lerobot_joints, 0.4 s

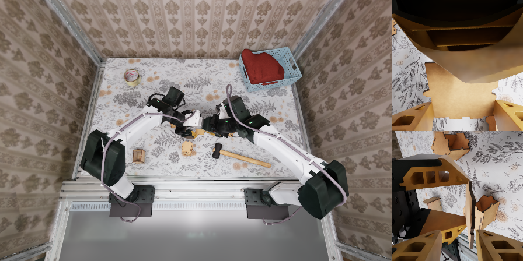R joints 34 88 62 -28 -32 54, 271 -19 161, 11 71 -69, -13 -68 -72, 28. L joints -30 104 73 -42 42 64, 284 21 122, -13 -70 -70, -98 17 2, 52. Camera 23 21 850, 33 0 -94, 2 -100 1
{"right_j1.pos": 33.8, "right_j2.pos": 88.3, "right_j3.pos": 61.9, "right_j4.pos": -27.9, "right_j5.pos": -32.4, "right_j6.pos": 53.8, "right_grip.pos": 30, "left_j1.pos": -30.0, "left_j2.pos": 104.4, "left_j3.pos": 73.5, "left_j4.pos": -41.6, "left_j5.pos": 42.1, "left_j6.pos": 64.0, "left_grip.pos": 56}

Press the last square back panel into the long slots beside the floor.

{"right_j1.pos": 34.1, "right_j2.pos": 90.6, "right_j3.pos": 62.1, "right_j4.pos": -27.9, "right_j5.pos": -30.2, "right_j6.pos": 53.9, "right_grip.pos": 30, "left_j1.pos": -30.0, "left_j2.pos": 104.4, "left_j3.pos": 73.5, "left_j4.pos": -41.6, "left_j5.pos": 42.1, "left_j6.pos": 64.0, "left_grip.pos": 44}
